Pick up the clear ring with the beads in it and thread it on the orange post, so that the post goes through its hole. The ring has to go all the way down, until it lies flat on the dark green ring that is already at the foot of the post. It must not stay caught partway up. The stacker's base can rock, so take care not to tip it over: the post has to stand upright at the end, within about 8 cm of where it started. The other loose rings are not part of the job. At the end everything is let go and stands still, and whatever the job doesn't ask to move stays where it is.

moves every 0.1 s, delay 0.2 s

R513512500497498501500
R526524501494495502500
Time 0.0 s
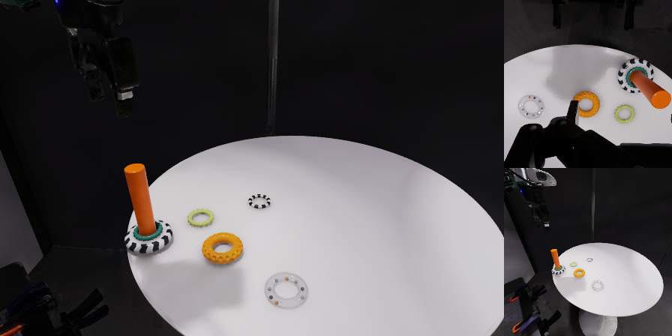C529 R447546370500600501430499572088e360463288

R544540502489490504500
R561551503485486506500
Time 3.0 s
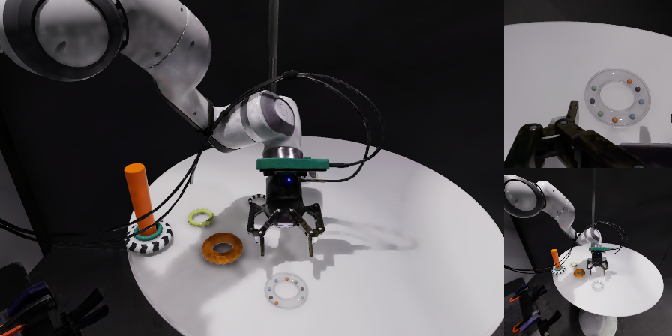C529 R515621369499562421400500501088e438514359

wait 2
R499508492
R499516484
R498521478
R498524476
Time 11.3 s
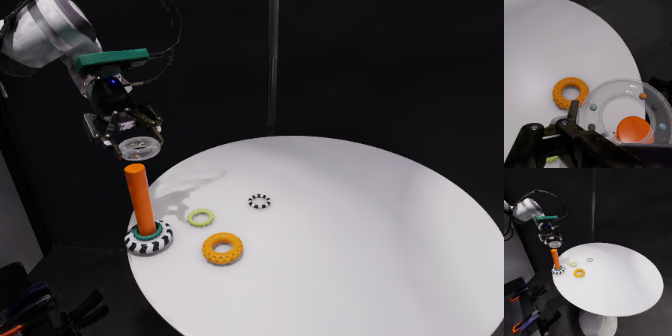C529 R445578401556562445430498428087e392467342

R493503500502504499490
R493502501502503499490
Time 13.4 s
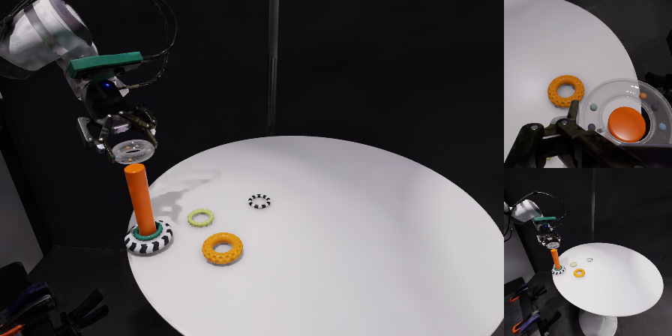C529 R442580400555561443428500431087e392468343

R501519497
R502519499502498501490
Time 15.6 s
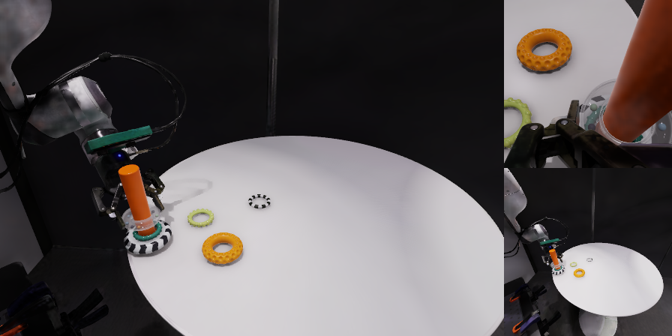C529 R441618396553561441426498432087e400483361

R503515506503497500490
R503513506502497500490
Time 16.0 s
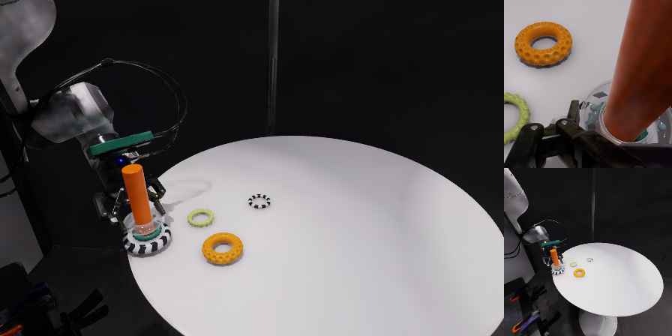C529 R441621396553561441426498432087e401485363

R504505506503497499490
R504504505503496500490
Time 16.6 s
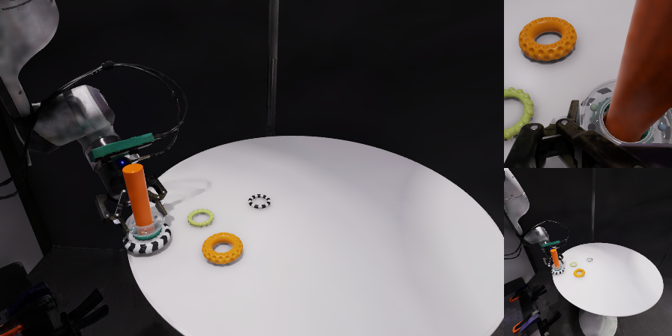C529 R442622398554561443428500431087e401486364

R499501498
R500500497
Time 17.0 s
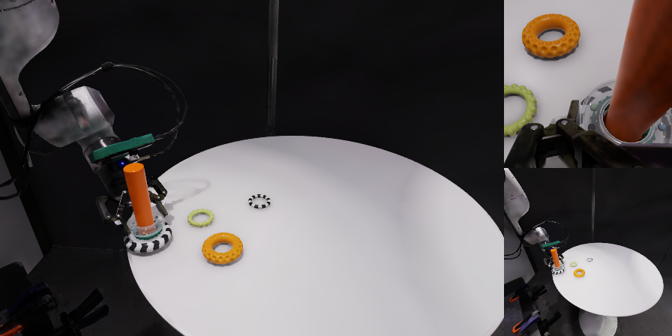C529 R442623398555562444429500430087e401486364

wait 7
R500499500500500500514
hold
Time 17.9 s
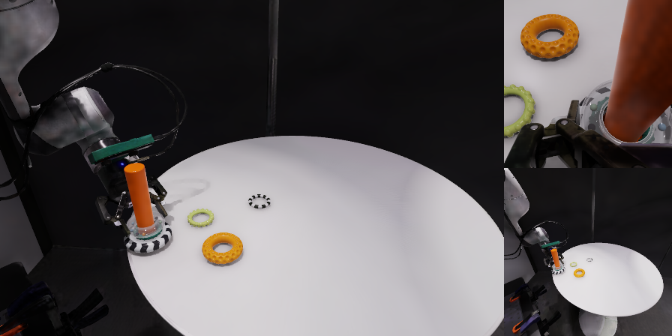C529 R442623398555561444429500430087e401486364

hold
hold
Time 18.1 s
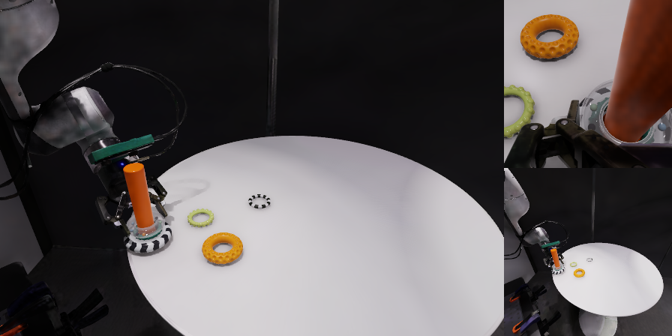C529 R442623397555561444429500430087e401486364

hold
hold
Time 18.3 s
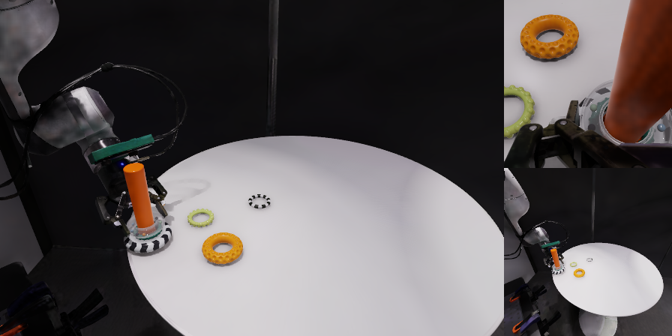C529 R442623398555562444429500430088e401485363

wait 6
R496492503
R493483507
R485471515
R477460520
R470454525
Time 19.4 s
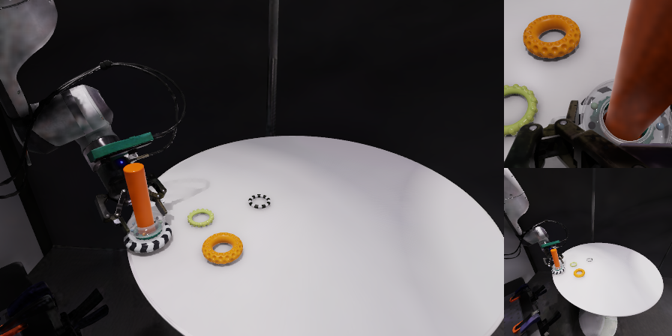C529 R442622398555562444429501430088e401485363

R466453529497501501500
R474466521497501501500
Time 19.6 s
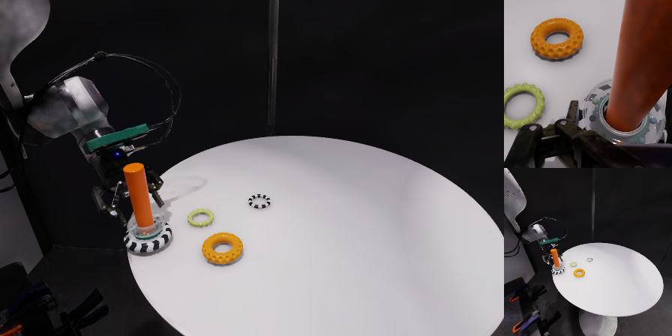C529 R439617402556563446429503430088e399483361

R483480512496501502500
R491492503496501502500
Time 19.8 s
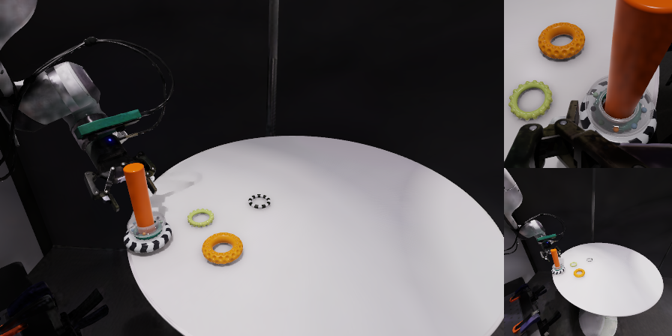C529 R435610407557563447429504429088e397481360

R496498498495502502500
R496499497495502502500
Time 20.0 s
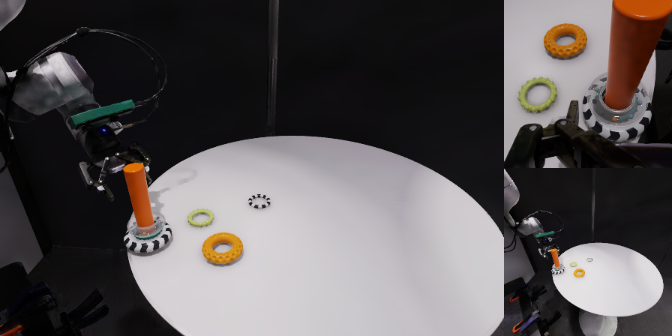C529 R433607409557563447430504429088e395480359

R496499497495502502500
R497500500496501502500
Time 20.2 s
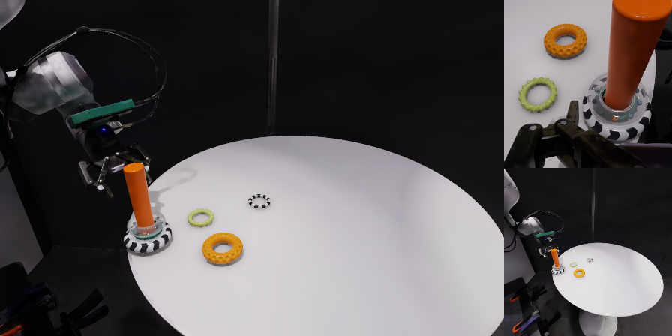C529 R433607409557563447429504429088e395480359

R498501502
R499502503
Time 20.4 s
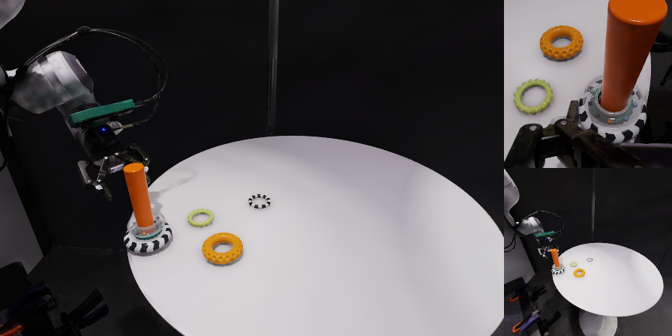C529 R432606408556562445429502430088e395480359

R499502502
hold
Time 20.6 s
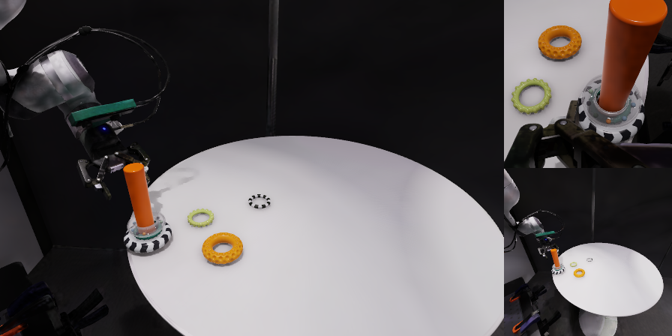C529 R432606408555562444429500430088e396480360

hold
hold
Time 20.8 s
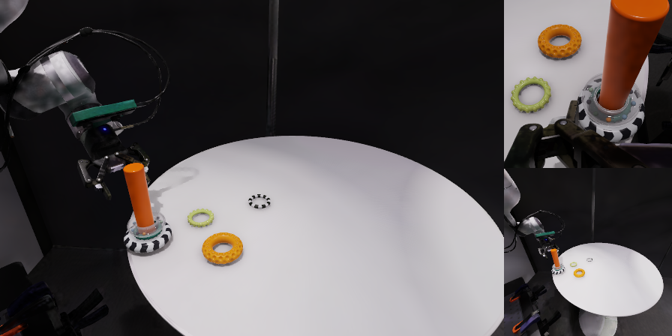C529 R432607408555562444429500430088e395481361

hold
hold
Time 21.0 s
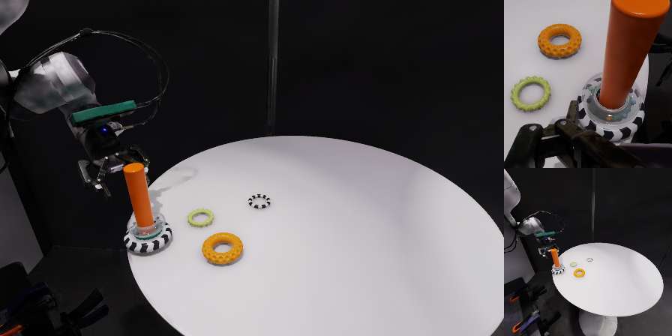C529 R432607409555562444429499430088e395481361

hold
hold
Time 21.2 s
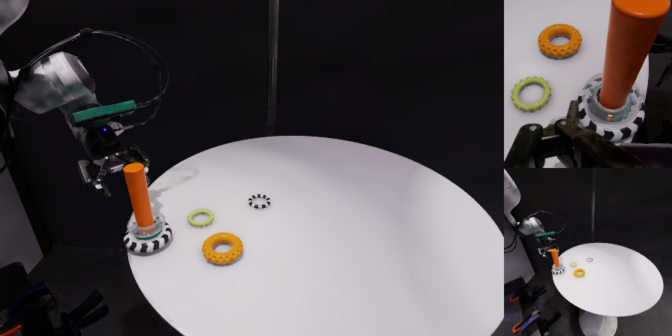C529 R432607409555562444429500430088e395481361

hold
hold
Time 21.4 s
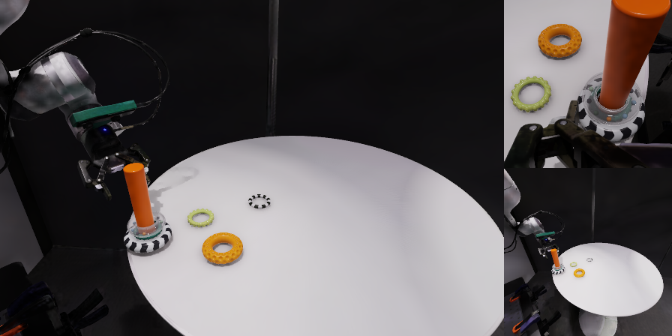C529 R432607409555562444429500430088e395481361

hold
hold
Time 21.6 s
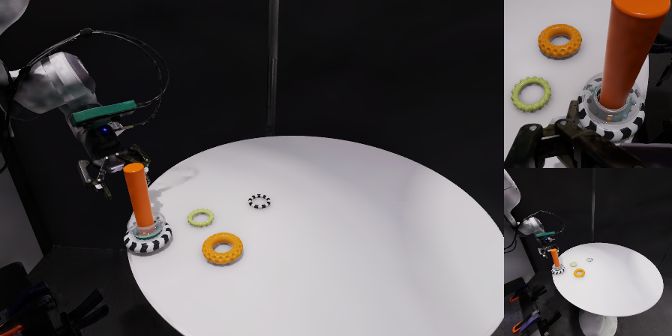C529 R432607409555562444429500430088e395481361

hold
hold
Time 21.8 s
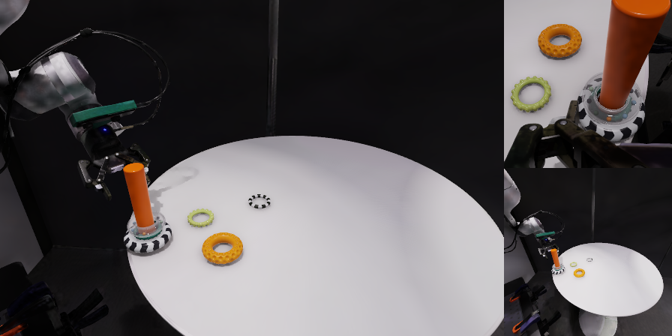C529 R432607409555562444429500430088e395481361

hold
hold
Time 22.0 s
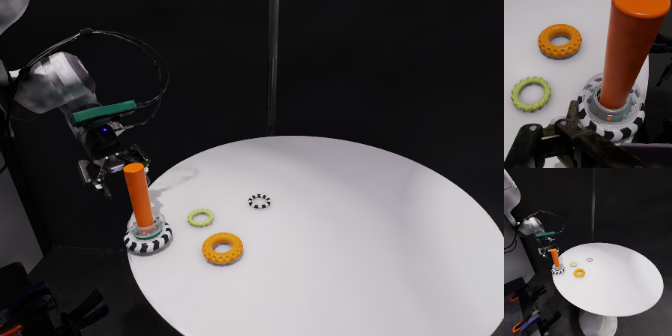C529 R432607409555562444429500430088e395481361

hold
hold
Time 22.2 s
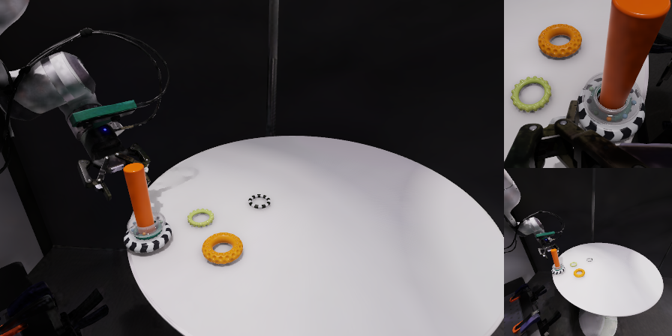C529 R432607409555562444429500430088e395481361

done
